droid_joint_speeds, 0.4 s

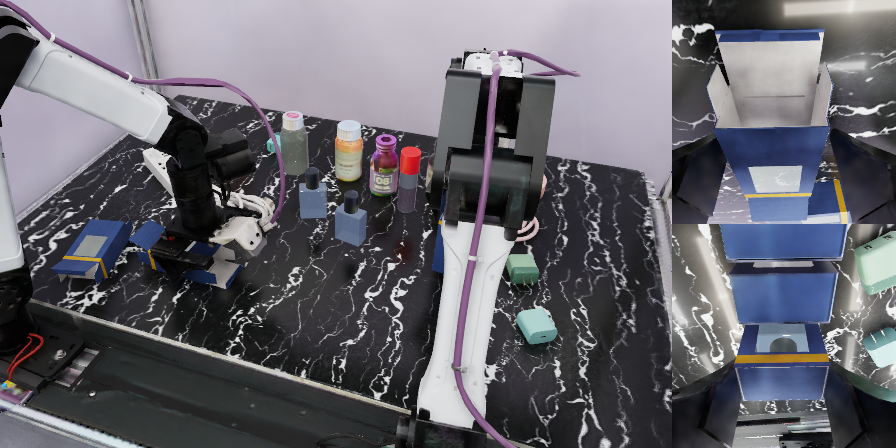R joints 10 117 101 -64 3 12, 395 -232 107, 19 -1 -98, -4 -100 1, 62. L joints -35 100 58 -46 3 54, 238 166 20, -1 -7 -100, -100 -2 1, 86. Camera -305 -324 651, 72 31 -63, 40 -92 0

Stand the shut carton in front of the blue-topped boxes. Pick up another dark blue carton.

[0.00, 0.00, 0.00, 0.00, 0.00, 0.00, 0.35, 0.01, 0.00, 0.00, 0.01, 0.00, 0.00, 0.00]
